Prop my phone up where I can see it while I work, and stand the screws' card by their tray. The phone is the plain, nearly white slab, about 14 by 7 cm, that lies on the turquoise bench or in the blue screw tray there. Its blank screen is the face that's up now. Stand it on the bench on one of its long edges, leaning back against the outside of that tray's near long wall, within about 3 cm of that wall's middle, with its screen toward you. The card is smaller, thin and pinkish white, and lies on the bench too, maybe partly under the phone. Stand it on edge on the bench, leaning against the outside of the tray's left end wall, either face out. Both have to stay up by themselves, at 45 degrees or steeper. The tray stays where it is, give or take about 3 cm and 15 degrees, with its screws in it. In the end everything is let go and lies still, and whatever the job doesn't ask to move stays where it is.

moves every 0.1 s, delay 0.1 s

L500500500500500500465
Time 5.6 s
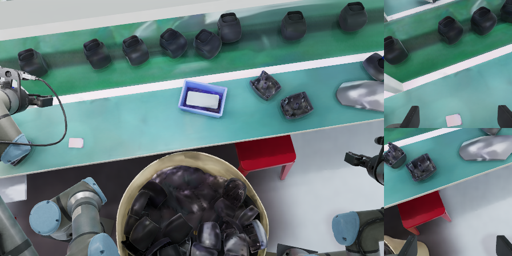C572 R640769317509589545598499482087 L377763365507587549598502482087

L500500500500500500465
L500500500500500500467
L500500500500500500483
hold
hold
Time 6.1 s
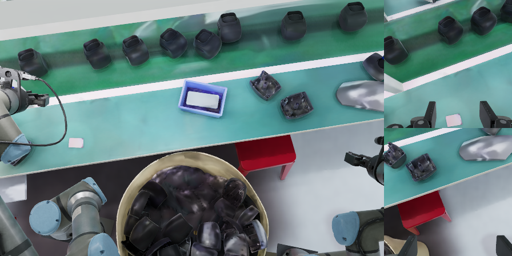C572 R640769317509589545598499482087 L377763365507587549598502482053

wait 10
L499503501500501501500
L497513503498505503500
L494528506496510506500
L491543509493515510500
L490556509492520513500
L491567508490524515500
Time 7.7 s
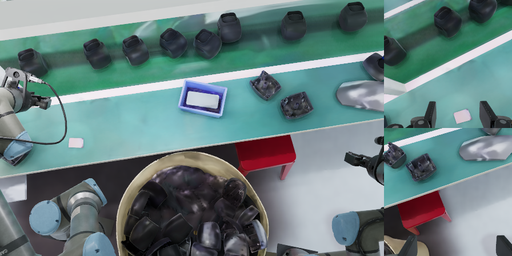C572 R640769317509589545598499482087 L375774367505590543594509469053

L492576505489528516500
L494581502487531517500
L497584496486533517500
L500584491485535517500
L501582484485535516500
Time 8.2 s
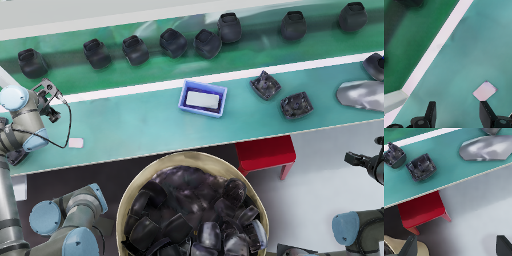C572 R640769317509589545598499482087 L372809368496597524565521427053

L502577480485535515500
L503569476485533514500
L503560474486530512500
L502551474487526510500
L502541476489522508500
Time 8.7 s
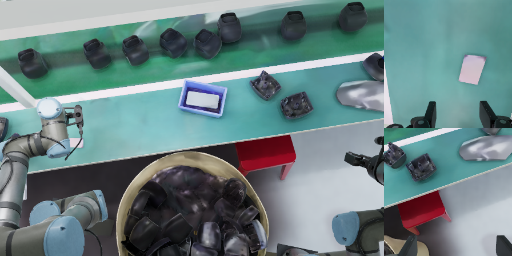C572 R640769317509589545598499482087 L373841359482598506516509402053

L502529481492517506500
L501517488495511504500
L500508495498505502500
L500502499
hold
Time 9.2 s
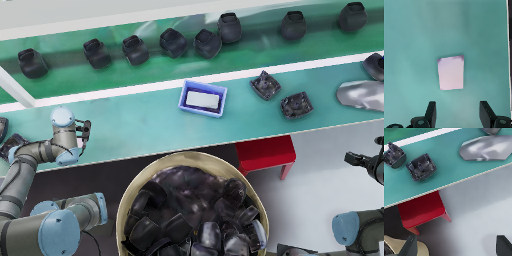C572 R640769317509589545598499482087 L373851352476597501495500400053

hold
hold
L500506501
L501519504500499500500
L503536506
L505546505500497500500
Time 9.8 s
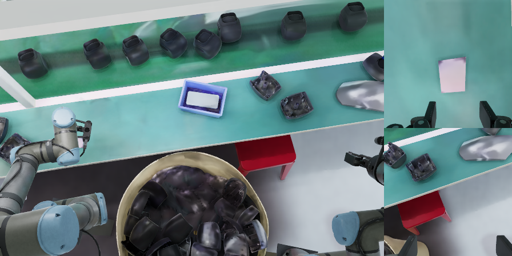C572 R640769317509589545598499482087 L373855353476597501496500400053

L505545502
L504532499
L502515499
L501504499
hold
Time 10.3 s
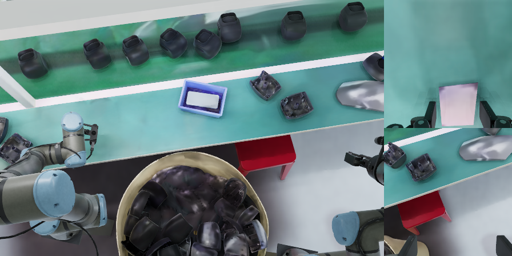C572 R640769317509589545598499482087 L375870354476597501498500400053

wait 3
L500502500
L500502500
L500503500
hold
L500502500
L500502500
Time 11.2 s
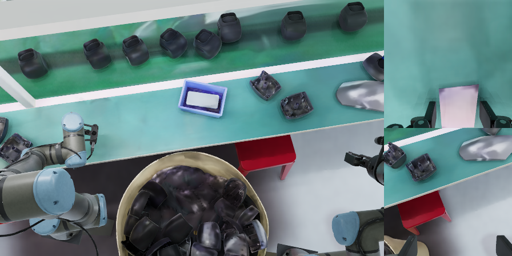C572 R640769317509589545598499482087 L375871354476597501498500400053

L500503500
L500502500
L500502500
L500502500
L500503500
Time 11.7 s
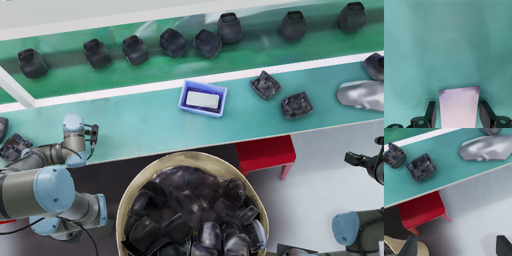C572 R640769317509589545598499482087 L375871354476597501498500400053

L500500500
L500500500
L500502500
hold
L500499501
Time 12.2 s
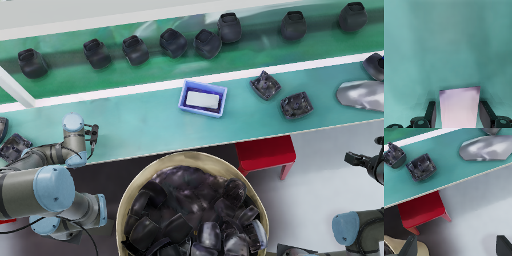C572 R640769317509589545598499482087 L375872354475597501498500400053

L500498501
L500498501500500500472
L500499500501500500472
L500500500501500500473
L500500500500500500483
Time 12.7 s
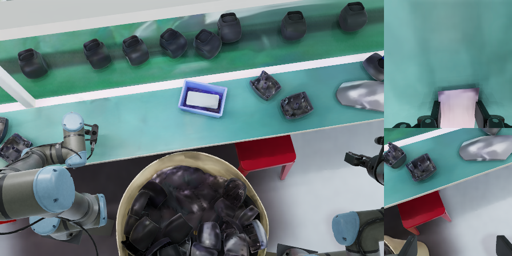C572 R640769317509589545598499482087 L375871354475597501498501400042

L500500500500500500483
L500500500500500500483
hold
hold
hold
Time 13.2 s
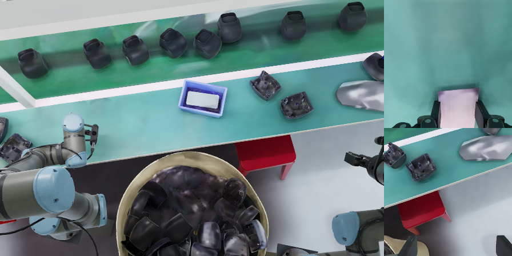C572 R640769317509589545598499482087 L375871354475597502498501400042

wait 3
L500498500
L500496500
L500485500
L500476501
L500464501
L500459501
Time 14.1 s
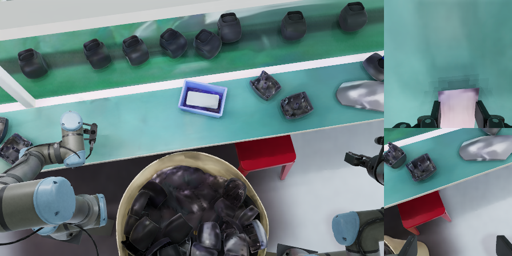C572 R640769317509589545598499482087 L375865354475597501498501400042

L500465501
L500475501
L500489501
L500494501
hold
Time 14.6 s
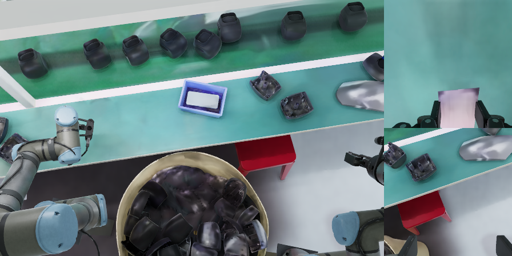C572 R640769317509589545598499482087 L375854354475597501498501400042

hold
L503500504500500499490
L512501512500501496490
L526502523500503491490
L541503534500505485490
L554503543500506481490
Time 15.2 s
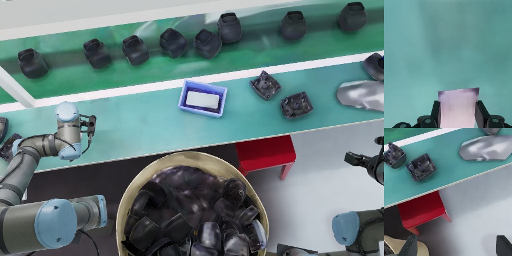C572 R640769317509589545598499482087 L381854360482598502496501400042

L567502550500506478490
L578501553499506476490
L587499554498507473490
L593498552498507472490
L597495549497507471490
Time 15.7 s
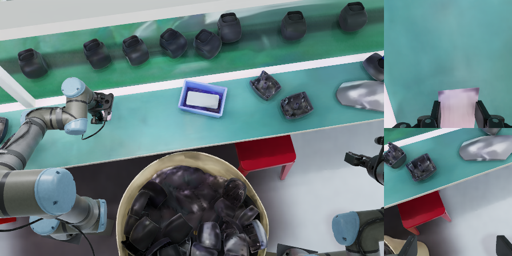C572 R640769317509589545598499482087 L414854383520598501487504401042

L598493545496506472490
L595491540495506472490
L589491534495506474490
L580490527495505476490
L570491522495504479490
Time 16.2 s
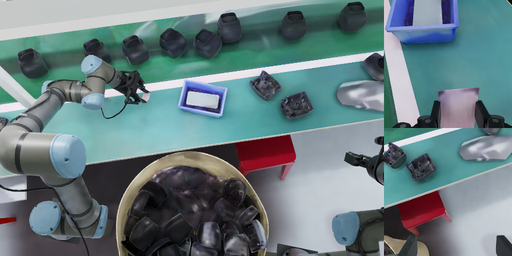C572 R640769317509589545598499482087 L457850402559580492479506402042

L557492516495503483490
L542494512496503487490
L525496507498502493490
L511499503499501497490
L503501500
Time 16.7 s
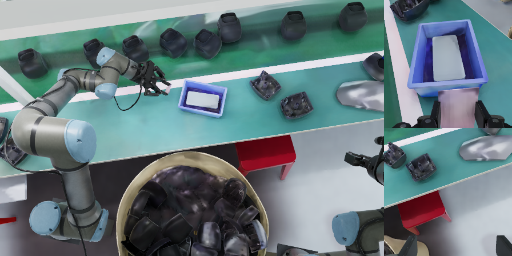C572 R640769317509589545598499482087 L478847409575565485476505403042

hold
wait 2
L502505503500499500490
L505508506
L507512505
L508512503500499500490
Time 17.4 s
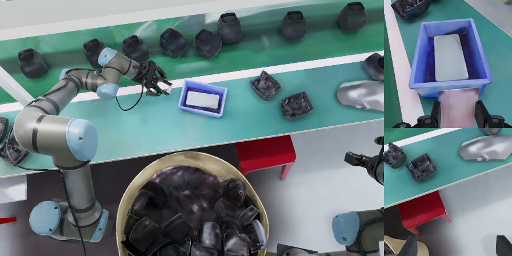C572 R640769317509589545598499482087 L479849410575564485477505403042

L508514501
L509515501
L508513501
L508512500
L508512499
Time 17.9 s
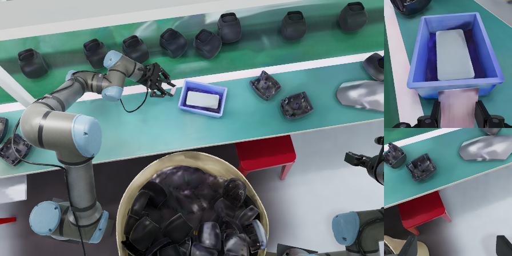C572 R640769317509589545598499482087 L483855410575564486477505403042

L509514498
L508513498
L507512498
L507511498
L506509499
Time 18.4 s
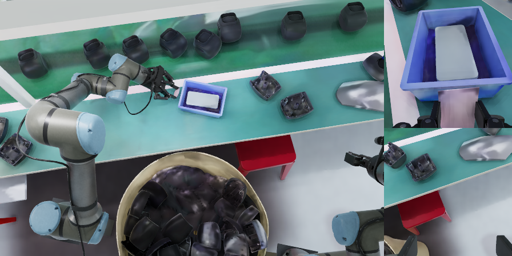C572 R640769317509589545598499482087 L486860410575564486477505403042

L504507499
L502504500
hold
L500501500500499500515
L500500500500499500515
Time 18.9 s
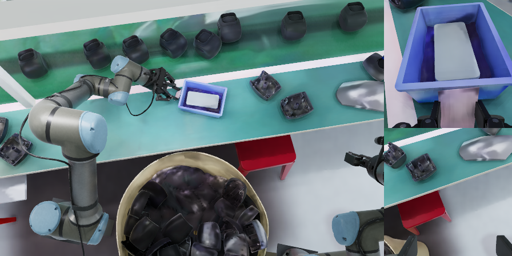C572 R640769317509589545598499482087 L488863410575564486478505403042

L500501499500500500515
L500500500500500500507
L497497501
L495495502
L489485502500500500511
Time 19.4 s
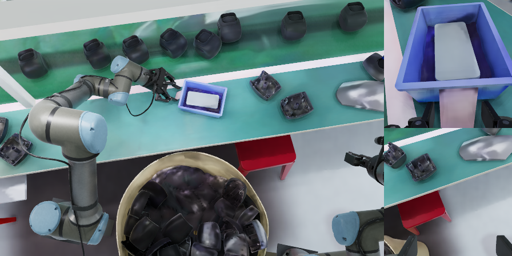C572 R640769317509589545598499482087 L487863410575564486478505403057

L486476503500500500510
L483462504500500500519
L483456504500500500509
L486459504501500500508
L489469503
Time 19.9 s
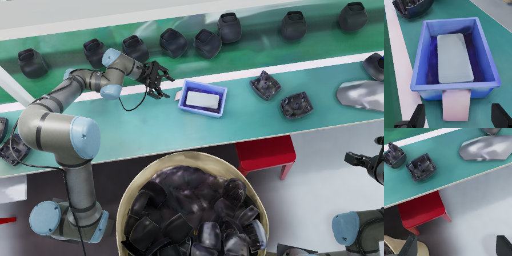C572 R640769317509589545598499482087 L481849411575564486478504403076

L495485501
L497493501
hold
hold
L502501500499500502500
L508506498498501507500
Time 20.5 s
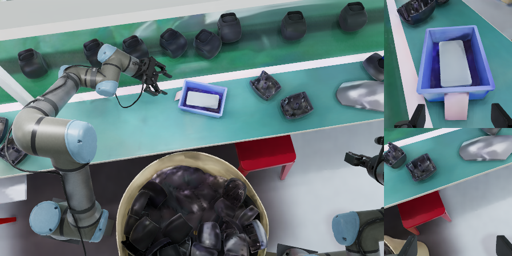C572 R640769317509589545598499482087 L479844411575565486478505403076

L518513496497502514500
L526519494496502521500
L531520493497501526500
L533518492499500530500
L535513492502499532500
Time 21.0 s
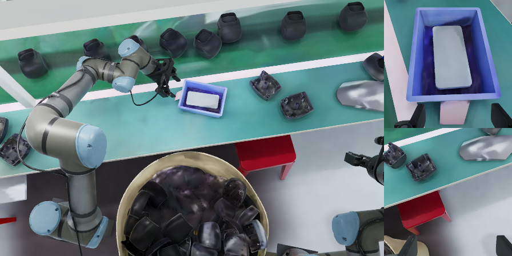C572 R640769317509589545598499482087 L489850409554582482476494403076

L536506492505498532500
L535499493508497530500
L533493493510497526500
L529489494511497521500
L524489494510498515500
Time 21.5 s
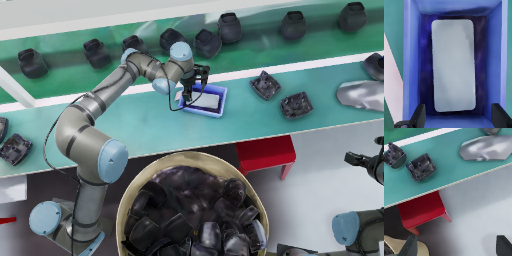C572 R640769317509589545598499482087 L504850406511599492483494402076

L515493496507499509500
L507497498503500504500
hold
hold
hold
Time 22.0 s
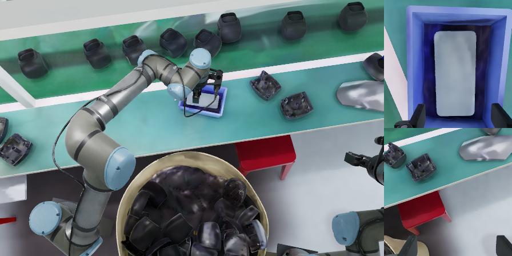C572 R640769317509589545598499482087 L509848405500600500485500401076

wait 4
L500502500
L500504500
L500508500
L500510500
L499512500
L499512500
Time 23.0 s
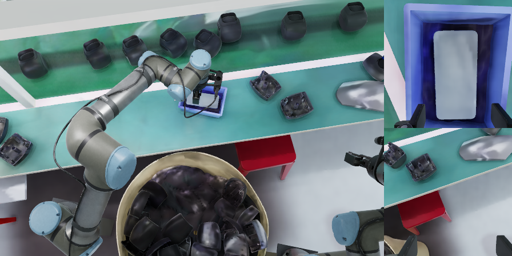C572 R640769317509589545598499482087 L509850405500600500485500401076

L499512500
L500511500
L500511500
L499512500
L499508500
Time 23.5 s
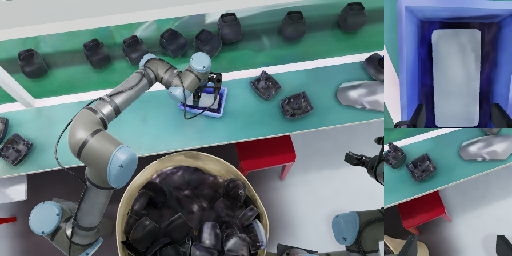C572 R640769317509589545598499482087 L509855405500600500485500401076

L499507500
L500507500
L500508500
L499507500
L499507500
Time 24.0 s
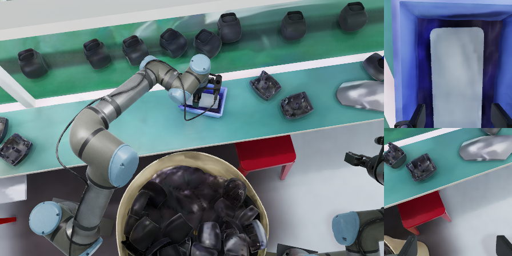C572 R640769317509589545598499482087 L509858405500600500485500401076

L499507500
L500506500
L499505500
L499505500
L499505500
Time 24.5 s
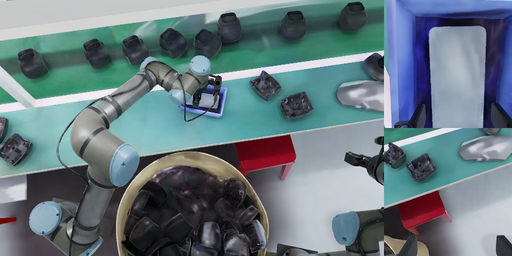C572 R640769317509589545598499482087 L509861405500600500485500401076

L500505500
L500505500
L499505500
L499504500
L499504500
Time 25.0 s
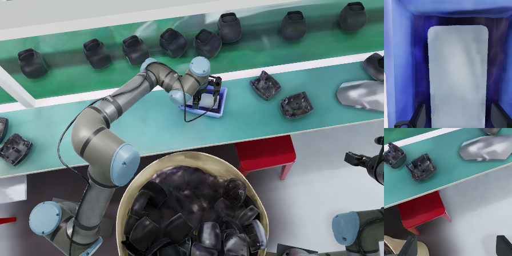C572 R640769317509589545598499482087 L509863405500600500485500401076

L500503500
L500503500
L499503500
L499504500
L499504500
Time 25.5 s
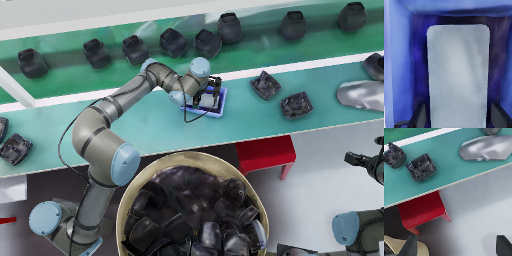C572 R640769317509589545598499482087 L509864405500600500485500401076

L500503500
L500503500
L500503500
L500503500
L499502500
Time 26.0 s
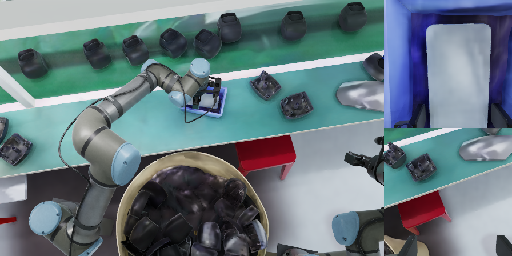C572 R640769317509589545598499482087 L509865405500600500485500401076

hold
hold
hold
hold
L500500500500500500474
L500500500500500500474
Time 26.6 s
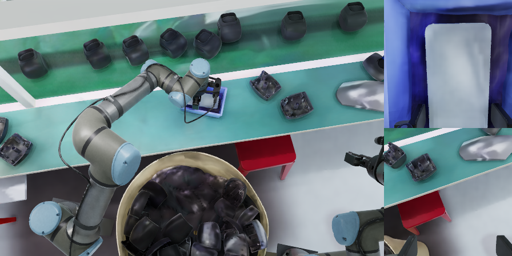C572 R640769317509589545598499482087 L509865405500600500485500401076

L500500500500500500475
L500500500500500500484
L500500500500500500484
L500500500500500500484
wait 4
L500497500
L500494500
L500481500
L500468501
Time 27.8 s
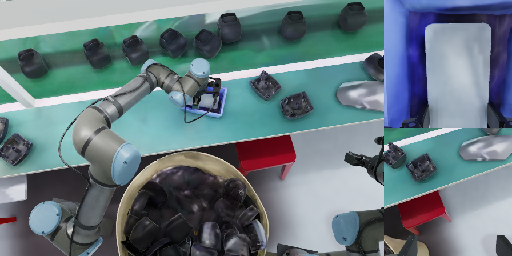C572 R640769317509589545598499482087 L509865404500600500485500401066

L501456501
L500454501
L501461501
L501471500
L501485501
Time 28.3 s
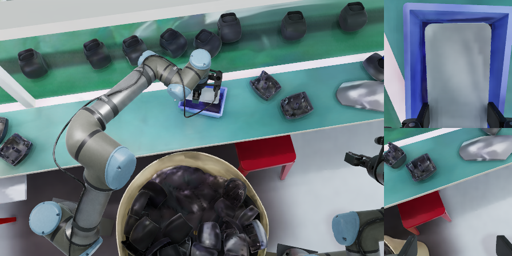C572 R640769317509589545598499482087 L509849405500600500485500401066

L500491500
L500496500
L500497500
L500498500
hold
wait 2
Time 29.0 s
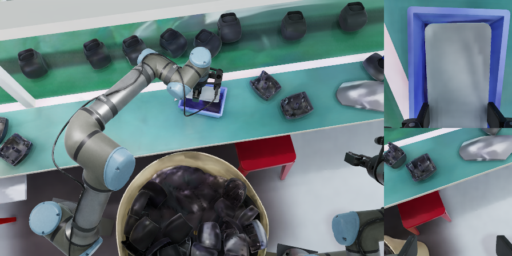C572 R640769317509589545598499482087 L509846405500600500485500401066

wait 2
L502500500
L505501499502501499490
L510501497505503498490
L515503494508506497490
L520501491510508496490
L523501489512509495490
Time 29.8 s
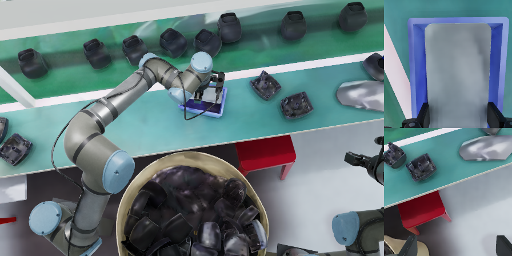C572 R640769317509589545598499482087 L513846404503600507480507402066

L525499485514510494490
L526497482515511493490
L526494478516512493490
L525491475517512493490
L523488472518511493490
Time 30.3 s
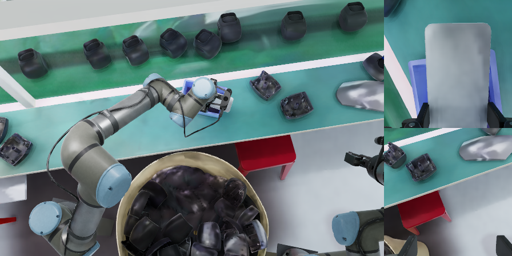C572 R640769317509589545598499482087 L524845396516595528467531411066

L520486469517511492490
L517484466517511492490
L513482464516510492490
L510481464516509492490
L507481466514508492490
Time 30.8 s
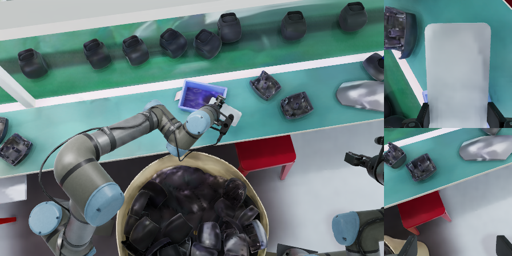C572 R640769317509589545598499482087 L532837382533581548459558430066

L504482468513507493490
L501483471511506494490
L500486475510505496490
L499489481507504497490
L500493488504502498490
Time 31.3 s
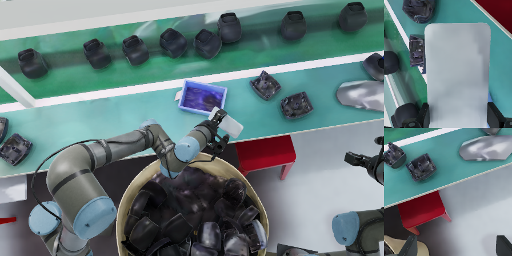C572 R640769317509589545598499482087 L533830369545568558459573446066

L500497494
L501499498
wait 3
R497500502499499500500
R490502509496495501500
R478504519493489501500
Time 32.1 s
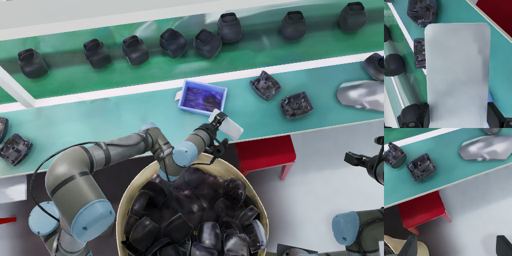C572 R639769317508589545599499483087 L533828367547566559459575449066

R466507530489484502500
R455510537486479503500
R445515543483476505500
R436520547481472507500
R429525550480471509500
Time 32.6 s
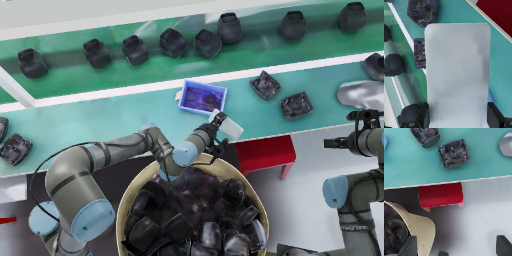C572 R621774332493596526599504512087 L533828367547566559459575449066

R424530550480470510500
R419535548480470512500
R417540545480471513500
R417544541481473515500
R419547537482476515500
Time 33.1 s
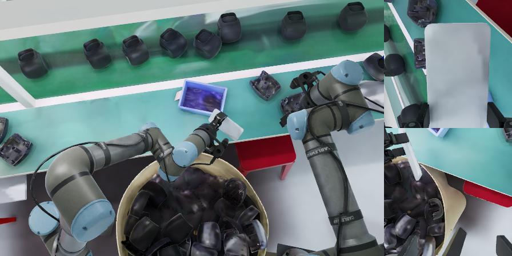C572 R585789354472595486581531550087 L533828367547566559459575449066

R424547531484479515500
R430546526485483514500
R440543519487486513500
R450538515490489511500
R463530510493492508500
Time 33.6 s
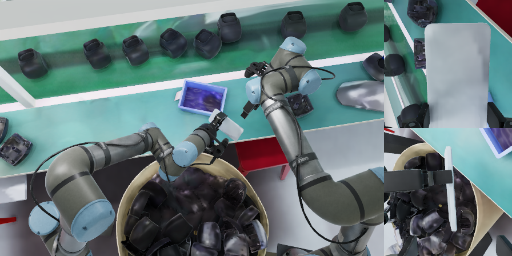C572 R553809366461581455554559560087 L533828367547566559459575449066

R477519506495496505500
R490508502497498502500
R498502501
hold
hold
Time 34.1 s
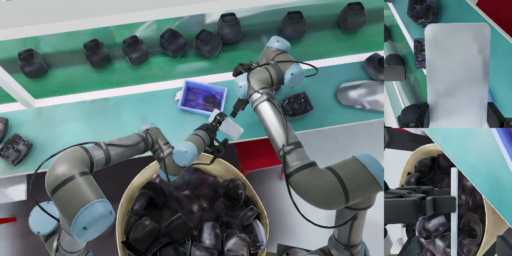C572 R545815368459575448547566559087 L533828367547566559459575449066

hold
R499502499500500500460
R498503497500500500460
R495507494500500500460
R494509492500500500460
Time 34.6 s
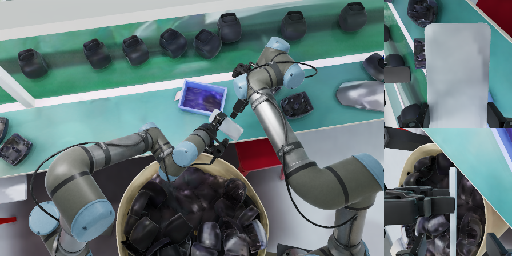C572 R545817367460575448547566559062 L533828367547566559459575449066

R493510491501500501475
R493510491501500501485
R494506494
R495506495
R496506495
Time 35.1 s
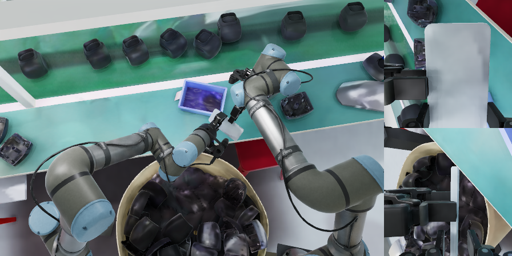C572 R542821364459575448547566559029 L533828367547566559459575449066

R497505495
R498501497
R499498499500501500470
R499499499500501500470
R499499499500500500471
